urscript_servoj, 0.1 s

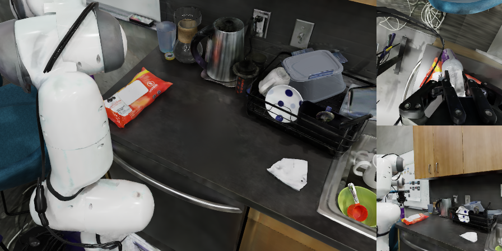R joints 28 12 21 -105 -7 116 123, 416 446 325, 1 -1 -100, 95 32 1, 26. Camera -189 -351 1014, 58 35 -74, 52 -85 0
servoj([0.4907, 0.2063, 0.3651, -1.8375, -0.1149, 2.0264, 2.1419])
rq_move(180)

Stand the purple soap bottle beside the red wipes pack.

servoj([0.4871, 0.1904, 0.3651, -1.8517, -0.1016, 2.0276, 2.1309])
rq_move(255)
